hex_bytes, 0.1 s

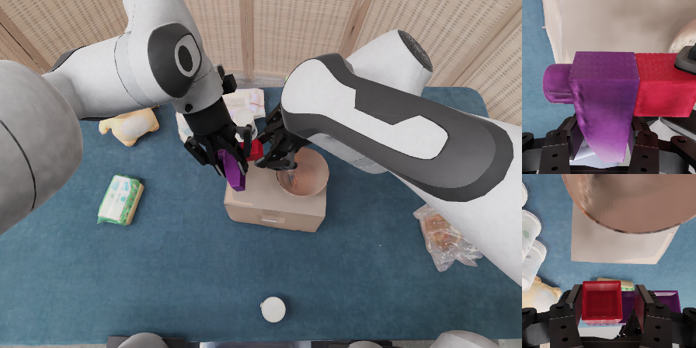R 9 589 279, -58 82 -4, 2 -3 -100, 42. L -51 601 246, 31 83 -46, 94 -34 3, 34. Camera 848, 1 93 36, 100 -1 0

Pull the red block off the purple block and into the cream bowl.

8028088007F37FD806F9B800800800800800800FEF
